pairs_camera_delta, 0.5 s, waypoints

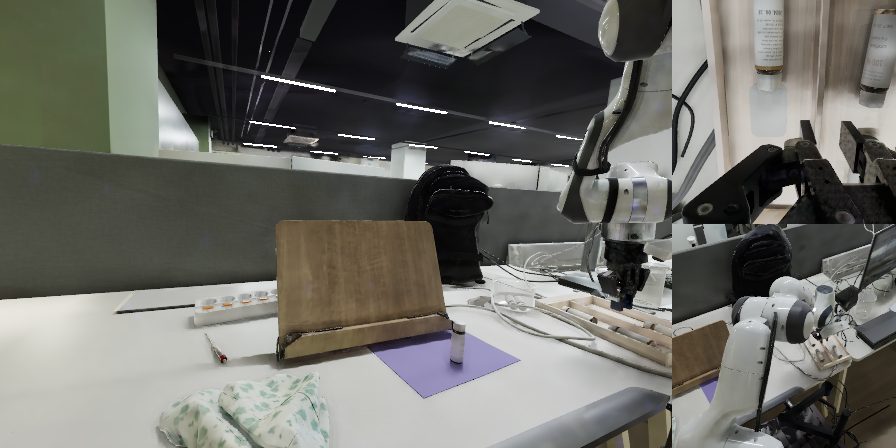R 717 202 670, 8 99 14, -97 11 -21, 26. Camera 305, 5 -99 -10

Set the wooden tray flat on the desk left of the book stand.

position x=+8 y=+36 z=+12 rotation rx=+0.2 ry=+0.1 rz=-0.4 grip=-1
